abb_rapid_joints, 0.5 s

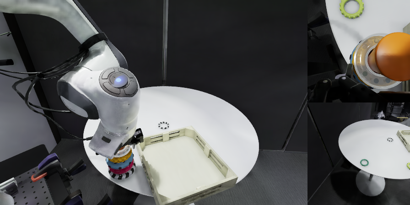R joints 4 3 -29 -153 48 142 46, 379 -108 116, 15 39 -91, 93 -37 0, 88. Camera 185 -484 536, 60 63 -49, 72 -69 0
MoveAbsJ [4.4,3.0,-29.1,-152.6,47.8,142.0,46.1], vmax, fine, tool0;
g_MoveTo 87.6;

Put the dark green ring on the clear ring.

MoveAbsJ [1.7,1.9,-30.5,-152.1,43.8,140.1,46.1], vmax, fine, tool0;
